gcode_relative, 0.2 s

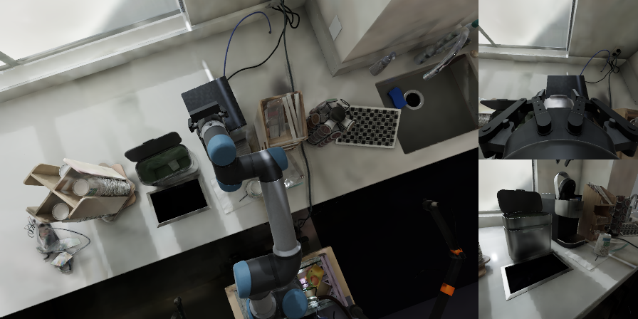R 848 73 497, 67 4 -74, 5 -100 -1, 57. Camera 534 61 1531, 11 -4 -99, -35 -93 0

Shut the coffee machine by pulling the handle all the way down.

G91 G1 X6.0 Y-0.2 Z-8.7 A-0.1 B-0.4 C0.0 S17.3
